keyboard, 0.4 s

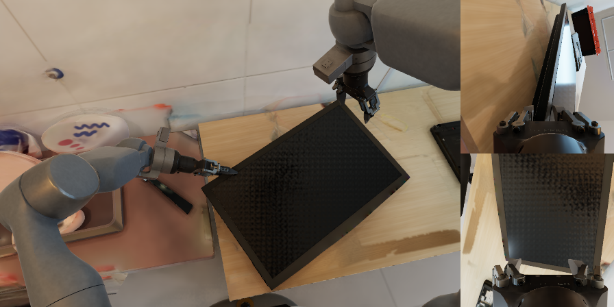R 312 630 442, 33 95 -2, -54 21 82, 75. L 5 853 374, 91 42 0, 41 -88 -23, 32. Camera 927, 0 89 46, 100 0 0

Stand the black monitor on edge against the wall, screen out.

R> x1 L> r1 x32
